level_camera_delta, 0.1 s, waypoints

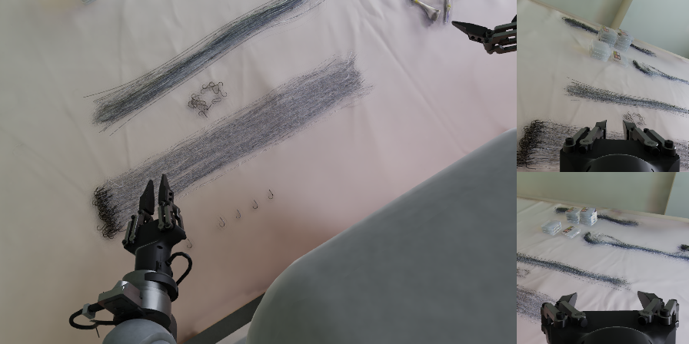R 307 865 401, -65 58 50, 60 -1 80, 89. L -156 983 155, -5 48 88, 86 -43 28, 25. Camera 1091, 0 98 17, 100 0 0

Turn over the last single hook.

L470504456504510517501
